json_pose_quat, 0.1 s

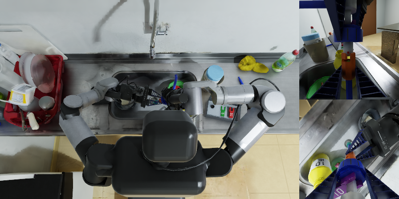R 307 -56 288, 24 30 -93, 63 68 38, 56. L 325 -36 227, -23 -97 -2, -96 23 -16, 28. Camera -18 29 1218, 33 0 -94, -1 -100 0
{"right": {"position": [0.307, -0.056, 0.288], "rotation": [0.057, 0.357, 0.914, 0.185], "gripper": 0.056}, "left": {"position": [0.325, -0.036, 0.227], "rotation": [0.513, 0.396, -0.592, 0.478], "gripper": 0.028}}

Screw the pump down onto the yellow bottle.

{"right": {"position": [0.307, -0.055, 0.284], "rotation": [0.056, 0.359, 0.913, 0.184], "gripper": 0.015}, "left": {"gripper": 0.000}}
